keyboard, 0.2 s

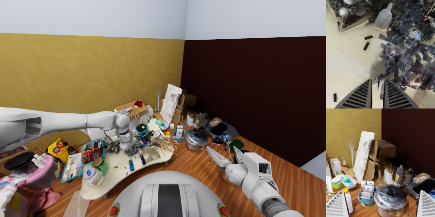R 287 436 299, 1 34 94, 100 -1 -1, 119. L -232 679 421, 1 100 1, 61 -2 79, 21. Base. Camera 706, 0 55 84, 100 0 0

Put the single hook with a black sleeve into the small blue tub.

L> f4 e2
